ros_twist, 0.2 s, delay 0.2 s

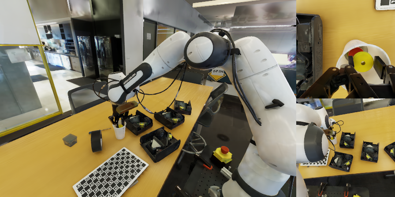R 668 97 103, -4 1 -100, 1 100 1, 36. Camera 117 462 603, 59 -68 -42, -74 -67 4

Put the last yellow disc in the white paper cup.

twist: {linear: {x: -0.005, y: -0.001, z: -0.021}, angular: {x: 0.01, y: 0.00, z: 0.00}}
gripper: {position: 0.000}
